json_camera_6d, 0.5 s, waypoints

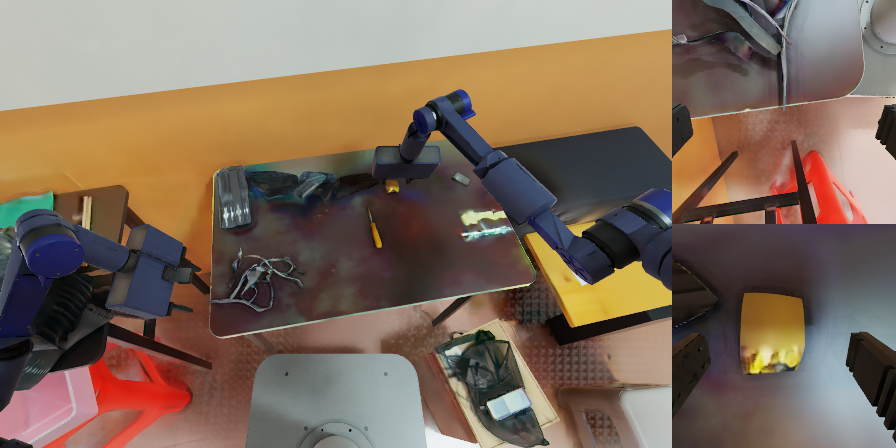R 167 -121 883, 0 27 96, 100 -1 1, 61. L -305 135 669, 34 46 82, 2 87 -49, 82. Base. Head 0 60. Camera 751, 0 -50 -87
{"right": {"position": [0.167, -0.121, 0.883], "rotation": [-0.009, -0.964, 0.267, 1.000, -0.007, 0.007], "gripper": 0.061}, "left": {"position": [-0.305, 0.135, 0.669], "rotation": [0.939, -0.184, -0.292, 0.016, 0.869, -0.495], "gripper": 0.082}, "base": [0.000, 0.000, 0.000], "head": [-0.001, 1.047]}

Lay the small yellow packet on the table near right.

{"right": {"position": [0.162, -0.112, 0.908], "rotation": [0.058, -0.963, 0.264, 0.998, 0.053, -0.027], "gripper": 0.062}, "left": {"position": [-0.304, 0.135, 0.669], "rotation": [0.939, -0.183, -0.293, 0.015, 0.869, -0.494], "gripper": 0.082}, "base": [0.000, 0.000, 0.000], "head": [0.000, 1.047]}
